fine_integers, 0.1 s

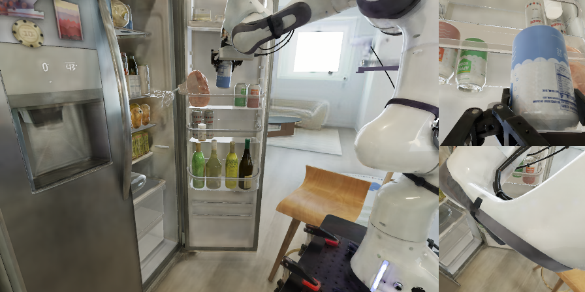R 706 -277 1267, 52 -49 -70, 68 73 1, 67. Camera 62 631 1266, 56 -77 -31, -80 -59 2
70603,-27731,126685,8755,22081,-3610,6682

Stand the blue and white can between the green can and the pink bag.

71244,-28702,126610,8670,21730,-3827,2637
